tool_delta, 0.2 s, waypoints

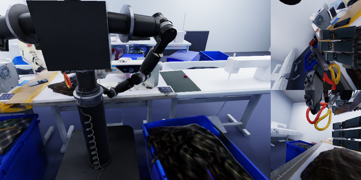R -469 495 995, -60 2 -80, 69 -48 -54, 77, tips -110 -55 138, -133 -141 137, -108 -161 137, -82 -179 129. L -533 407 991, -65 21 -73, -60 45 66, 7, tips -113 70 127, -99 99 119, -61 98 113, -40 119 108. Camera 621, 0 49 87, 100 0 0

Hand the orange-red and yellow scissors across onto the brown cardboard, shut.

R500500500500500500500 L509507510499499497499t500500500i500500501m500500500r500500500
